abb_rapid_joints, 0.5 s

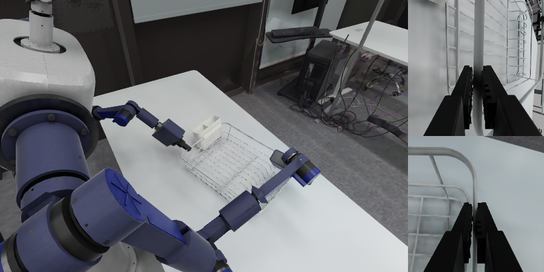R joints -45 87 87 -85 14 74 -17, 682 -259 84, 54 19 -82, 33 -94 0, 4. L joints 64 88 -40 -107 2 56 -78, 387 67 84, 56 -55 -62, 19 -65 74, 7. Camera 80 -602 822, 37 64 -67, 87 -50 0
T_ROB_R: MoveAbsJ [-44.6,86.7,87.3,-85.0,14.4,73.8,-16.9], vmax, fine, tool0;
T_ROB_R: g_MoveTo 3.6;
T_ROB_L: MoveAbsJ [64.4,87.5,-40.1,-106.7,2.2,55.5,-78.4], vmax, fine, tool0;
T_ROB_L: g_MoveTo 6.7;

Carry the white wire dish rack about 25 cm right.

T_ROB_R: MoveAbsJ [-43.3,86.9,87.6,-88.2,14.0,78.3,-15.6], vmax, fine, tool0;
T_ROB_R: g_MoveTo 0.0;
T_ROB_L: MoveAbsJ [63.2,88.6,-40.3,-110.7,1.7,60.9,-78.1], vmax, fine, tool0;
T_ROB_L: g_MoveTo 0.0;
